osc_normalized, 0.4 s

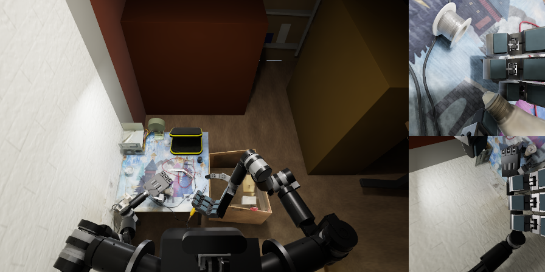R 305 11 509, 51 86 2, 78 -47 41, 65, tips -112 -57 136, -125 -132 139, -100 -150 137, -75 -168 129. L 448 249 20, 1 12 -99, 99 -12 -1, 10, tips -113 72 126, -103 104 120, -63 101 116, -42 121 110. Camera -116 42 1588, 53 -3 -84, -1 -100 3

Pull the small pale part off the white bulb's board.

[0.000, 0.000, 0.000, 0.000, 0.000, 0.000, -0.13, 0.000, 0.000, 0.000, 0.000, 0.000, 0.000, 0.000, 0.000, 0.000, 0.000, 0.000, 0.000, 0.022, 0.009, -0.062, 0.105, -0.033, -0.010, 0.84, 0.000, 0.000, 0.000, 0.000, 0.000, 0.000, 0.000, 0.000, 0.000, 0.000, 0.000, 0.000]
